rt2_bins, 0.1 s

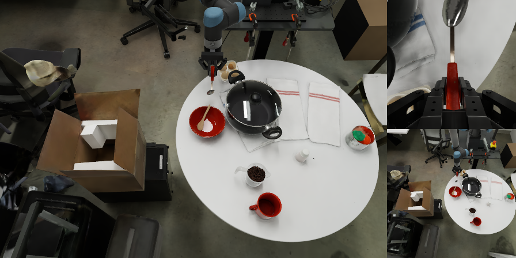R 396 -215 100, 18 5 -98, -7 -100 -6, 16. Camera 1234 -305 1106, -47 0 -88, 0 100 0

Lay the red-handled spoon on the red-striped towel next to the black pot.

0 130 140 146 128 128 128 255
